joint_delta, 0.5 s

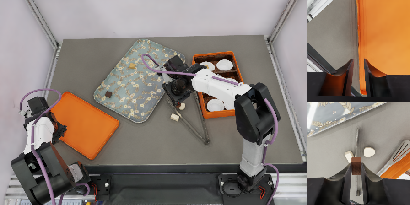R joints 37 108 82 -42 -1 -1, 323 -58 88, 26 24 -93, 61 -79 -3, 20. L joints 29 69 35 -35 -11 -26, 186 431 55, 22 35 -91, 84 -55 -1, 23. Camera -166 6 951, 49 3 -87, 0 -100 -4

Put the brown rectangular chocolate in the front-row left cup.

R385389406494520526493 L500500500500500500499
